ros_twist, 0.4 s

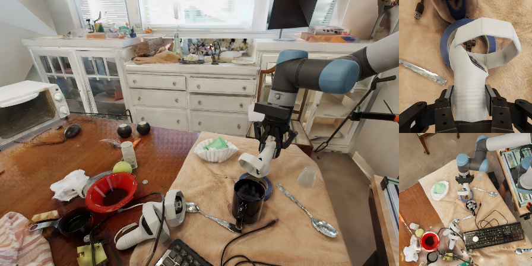R 460 -22 123, -1 22 -98, 98 -18 -5, 36. Camera 383 529 502, 45 -72 -52, -85 -53 -1

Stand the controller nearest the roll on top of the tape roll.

twist: {linear: {x: -0.048, y: 0.050, z: 0.046}, angular: {x: -0.63, y: 0.28, z: -0.19}}
gripper: {position: 0.000}
